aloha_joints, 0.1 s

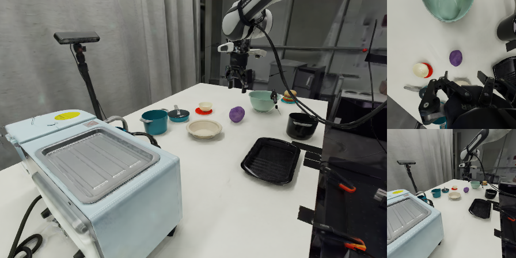R joints -12 30 -18 -93 9 121 -95, 604 -308 160, -3 -2 -100, -89 45 2, 88. Camera 294 533 427, 48 -74 -47, -84 -54 -2
[-0.204, 0.527, -0.312, -1.628, 0.166, 2.116, -1.655, 1.00]

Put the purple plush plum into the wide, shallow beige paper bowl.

[-0.238, 0.555, -0.296, -1.623, 0.202, 2.152, -1.693, 1.00]
